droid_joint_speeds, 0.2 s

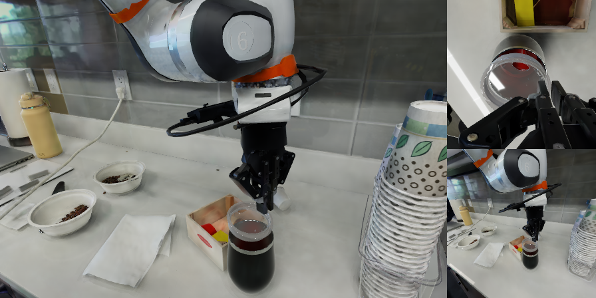R joints -28 -5 8 -145 -3 139 91, 421 -166 162, -2 -5 -100, 94 -33 0, 8. Camera 68 -319 441, 76 51 -41, 54 -84 -4

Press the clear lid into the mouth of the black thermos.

[-0.01, 0.06, 0.02, 0.00, -0.03, 0.06, 0.03, 1.00]
